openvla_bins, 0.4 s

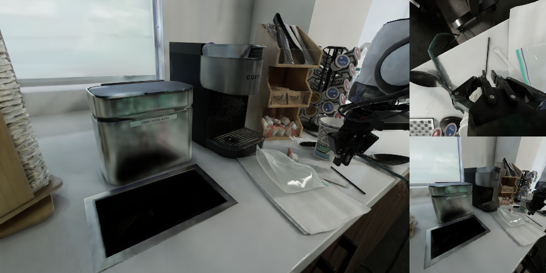R 389 69 564, -5 88 48, -99 1 -13, 22. Camera 320, 5 -91 -42

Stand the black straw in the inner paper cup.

128 136 132 128 128 128 64
